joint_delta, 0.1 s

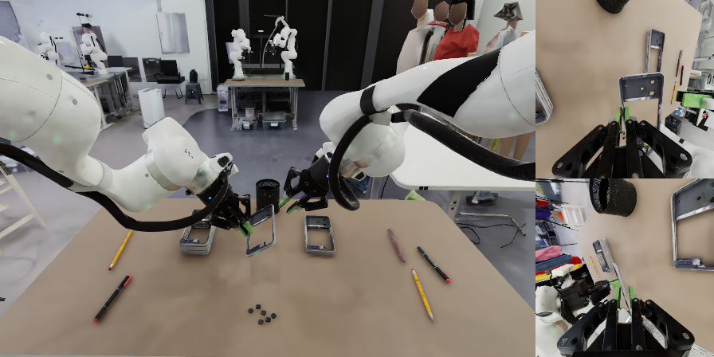R joints -13 12 39 -117 47 141 6, 563 -52 160, 8 66 -75, -22 -72 -66, 17. L joints -5 13 -21 -118 -40 141 4, 541 56 99, 2 -55 -83, 2 -83 55, 5. Camera -104 -9 585, 89 1 -46, 1 -100 0

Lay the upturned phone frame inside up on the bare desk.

R568489463491310514701499 L433512541523704493308495
